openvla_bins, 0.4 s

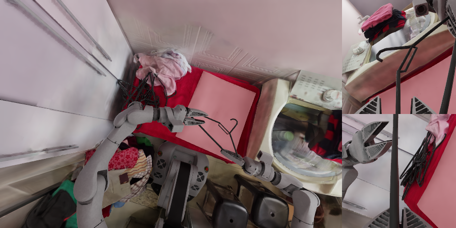R 283 204 689, -89 -42 19, 30 -20 93, 10. L 166 22 654, 94 7 34, -25 82 52, 36. Camera 876, -1 -14 -99

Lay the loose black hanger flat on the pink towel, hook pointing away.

128 128 128 128 128 128 0 137 129 131 128 128 128 78
